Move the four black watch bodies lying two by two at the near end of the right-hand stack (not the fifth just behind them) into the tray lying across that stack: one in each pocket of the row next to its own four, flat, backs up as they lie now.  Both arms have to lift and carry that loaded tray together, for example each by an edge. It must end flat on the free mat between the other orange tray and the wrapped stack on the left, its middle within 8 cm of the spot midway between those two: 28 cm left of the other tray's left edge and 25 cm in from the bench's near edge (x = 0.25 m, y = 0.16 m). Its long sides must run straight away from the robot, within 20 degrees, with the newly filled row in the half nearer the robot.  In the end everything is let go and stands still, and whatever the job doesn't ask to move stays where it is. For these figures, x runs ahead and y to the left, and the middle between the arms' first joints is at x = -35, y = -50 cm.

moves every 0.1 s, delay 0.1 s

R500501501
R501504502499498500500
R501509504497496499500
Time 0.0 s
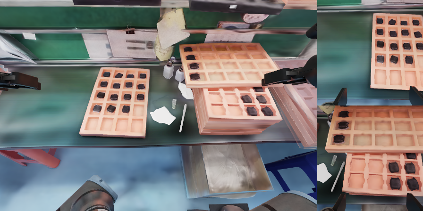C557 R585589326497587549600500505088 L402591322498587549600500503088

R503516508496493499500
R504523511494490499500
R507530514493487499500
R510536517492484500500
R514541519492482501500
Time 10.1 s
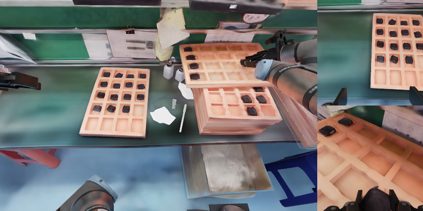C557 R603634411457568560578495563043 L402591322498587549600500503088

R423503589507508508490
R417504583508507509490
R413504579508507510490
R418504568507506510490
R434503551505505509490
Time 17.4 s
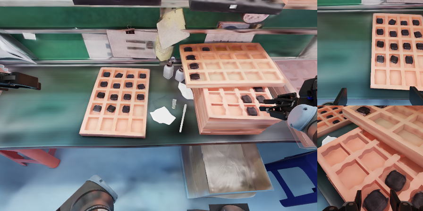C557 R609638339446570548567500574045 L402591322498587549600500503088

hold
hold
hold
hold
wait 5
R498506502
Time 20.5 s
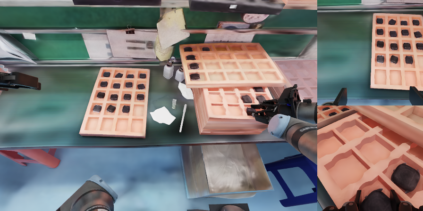C557 R605654343447570548567500574045 L402591322498587549600500503087

R501503500
R501504501
R501504500
R501503500
R500503499500500500460
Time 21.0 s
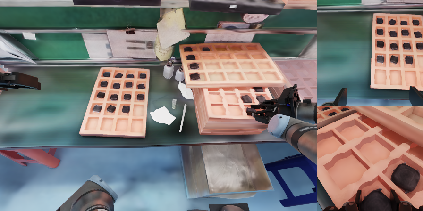C557 R605654343446570548567500575045 L402591322498587549600500503087

R500502499500500500460
R500502499500500500460
R500502499
R500499499500500500460
R500496499500500500460
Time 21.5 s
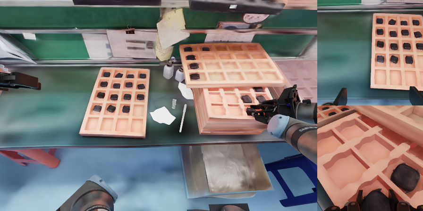C557 R605654343447570548567500575041 L402591322498587549600500503087

R500491499500500500460
R500486499
R500480500
R500477500
R500475500
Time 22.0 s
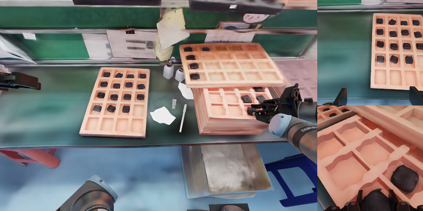C557 R605651343447570548567500575041 L402591322498587549600500503087

R500474500
R500474500
R500474500
R500474500
R500474501
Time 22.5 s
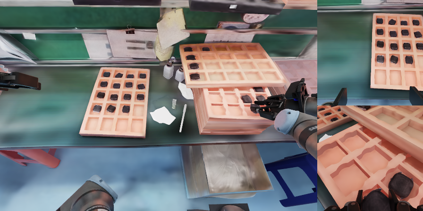C557 R605644343447570548567500575041 L402591322498587549600500503087

R500473501
R500473501
R500479500
R500486500
R500491500
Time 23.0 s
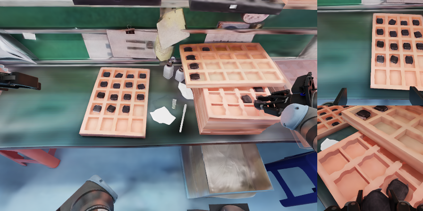C557 R605637343447570548567500575041 L402591322498587549600500503087

R500495500
R500497500
R500498500
hold
hold
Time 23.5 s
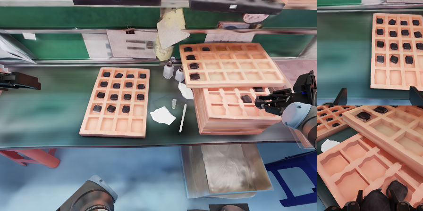C557 R605636343447570548567500575041 L402591322498587549600500503087

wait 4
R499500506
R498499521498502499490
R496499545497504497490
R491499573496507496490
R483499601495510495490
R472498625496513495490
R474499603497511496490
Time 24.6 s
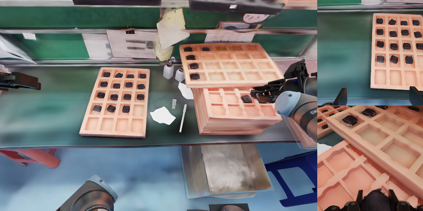C557 R603635362452573548571500570041 L402591322498587549600500503087

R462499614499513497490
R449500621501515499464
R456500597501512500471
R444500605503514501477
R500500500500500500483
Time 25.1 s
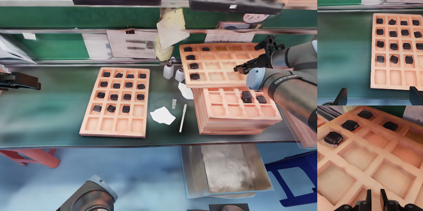C557 R591635396461574554580499560010 L402591322498587549600500503087

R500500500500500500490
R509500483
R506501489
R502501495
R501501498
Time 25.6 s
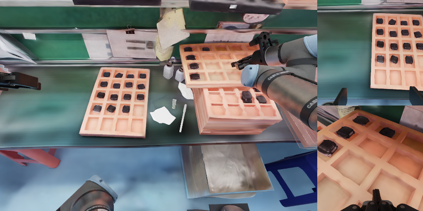C557 R591634396461574554580499560000 L402591322498587549600500503087

hold
hold
hold
R502501494500499500540
R505501489500499500540
R507501484500498501540
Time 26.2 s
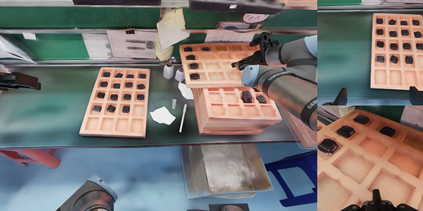C557 R591635395461574554580499560000 L402591322498587549600500503087

R509501481500497501540
R510501479501497501540
R511502478501497501538
R511502478501497501524
R511501478501497501524
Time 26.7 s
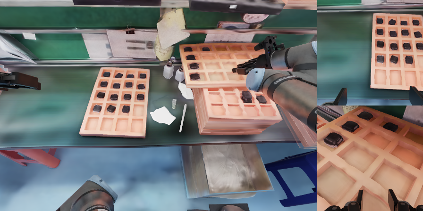C557 R594635389458574553578499562048 L402591322498587549600500503087

R511501478501497501516
R511501478501497501500
R511501478500497501500
R510501478500497501500
R510501478500497501500
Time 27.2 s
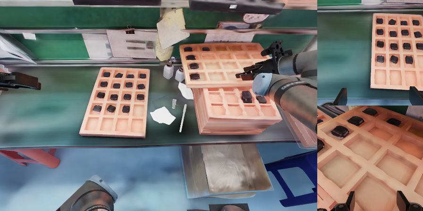C557 R597636382456573552576500565064 L402591322498587549600500503087

R510501478501497500500
R511501478501497500500
R511502478501497500500
R511502478501497501500
R511502478501497501500
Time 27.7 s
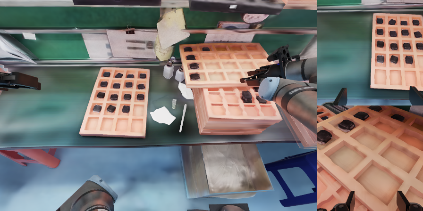C557 R600636376454572551574500567064 L402591322498587549600500503087

R511501478500497501500
R511501478500497501500
R511501478500497501500
R511501478501497501500
R511501478501497501500
